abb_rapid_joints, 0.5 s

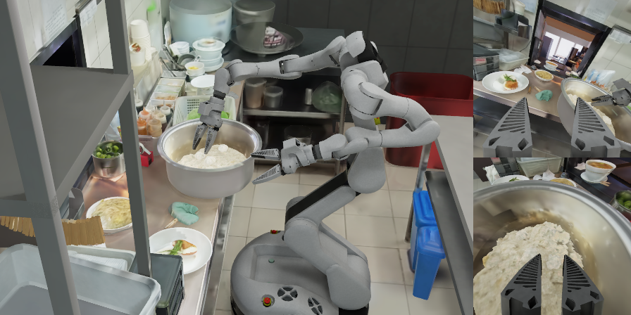R joints -22 -37 -49 -91 19 -60 48, 484 -58 113, 27 49 -83, 87 -49 0, 56. L joints 142 -18 -10 -168 -18 31 -11, 218 261 239, 93 0 -36, 13 -94 33, 119. Base. Camera 66 2137 1491, 10 -84 -54, -99 -12 0
T_ROB_R: MoveAbsJ [-21.6,-36.9,-48.6,-90.7,18.6,-59.7,47.8], vmax, fine, tool0;
T_ROB_R: g_MoveTo 55.6;
T_ROB_L: MoveAbsJ [141.6,-18.4,-9.6,-168.2,-18.1,31.3,-11.3], vmax, fine, tool0;
T_ROB_L: g_MoveTo 118.8;
Set_base [0.0,0.0,0.0];

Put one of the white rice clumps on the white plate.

T_ROB_R: MoveAbsJ [-21.6,-37.3,-50.1,-89.7,20.1,-58.0,46.2], vmax, fine, tool0;
T_ROB_R: g_MoveTo 56.3;
